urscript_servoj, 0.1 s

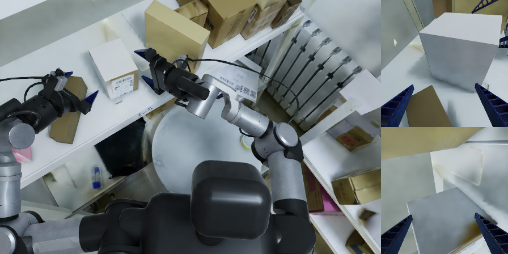R joints -88 -19 45 -79 -47 43 36, 524 246 606, 59 74 -33, -35 -14 -93, 103. L joints 23 80 54 -104 116 54 130, 433 421 620, 83 -39 -41, -50 -85 -19, 102. Camera 6 57 1416, 35 1 -94, 6 -100 2
servoj([-1.5312, -0.3249, 0.7851, -1.3858, -0.8220, 0.7578, 0.6259]) # right
rq_move(1) # right
servoj([0.4037, 1.3882, 0.9341, -1.8151, 2.0255, 0.9396, 2.2744]) # left
rq_move(2) # left

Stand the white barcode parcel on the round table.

servoj([-1.5318, -0.3241, 0.7850, -1.3844, -0.8213, 0.7566, 0.6260]) # right
rq_move(8) # right
servoj([0.4033, 1.3890, 0.9341, -1.8147, 2.0256, 0.9393, 2.2734]) # left
rq_move(10) # left
